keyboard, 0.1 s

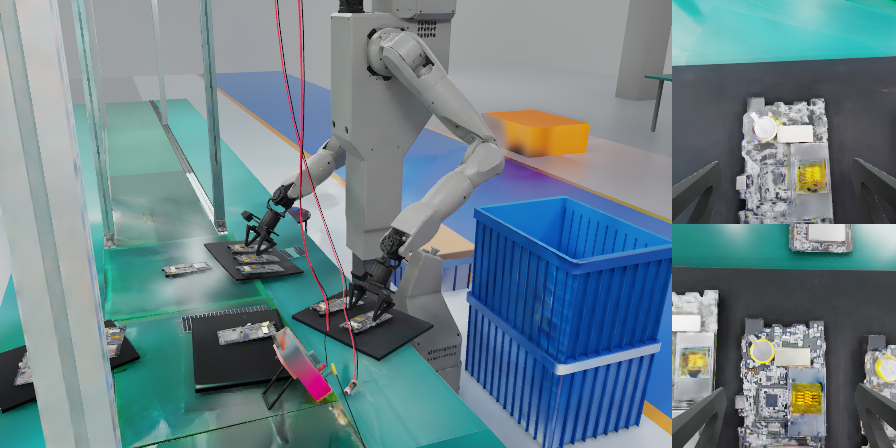R -294 826 2010, -53 79 -31, -52 -1 86, 89. L 79 843 1569, -44 79 -43, -69 1 72, 90. Base. Camera 895, 0 34 94, 100 0 0

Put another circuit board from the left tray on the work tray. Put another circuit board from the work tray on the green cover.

R> d1 f6 s1 L> d3 f7 w2
